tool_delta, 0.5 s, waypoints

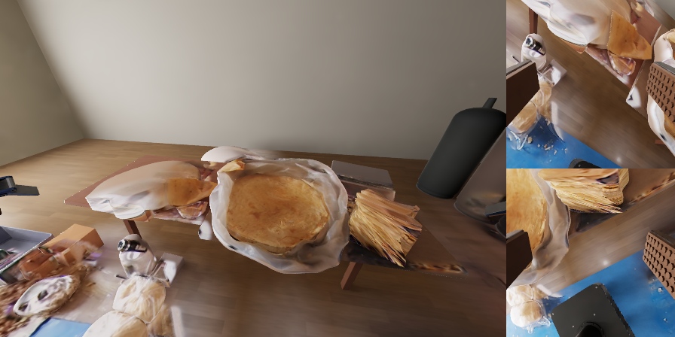R 508 254 240, 2 82 57, 80 33 -50, 75. L -533 262 307, -1 64 77, 85 -39 34, 75. Base. Head 0 28. Camera 660, 1 49 87, 100 -1 0

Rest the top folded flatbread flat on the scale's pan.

R500500500500500500500 L500500500500500500500 B525502506
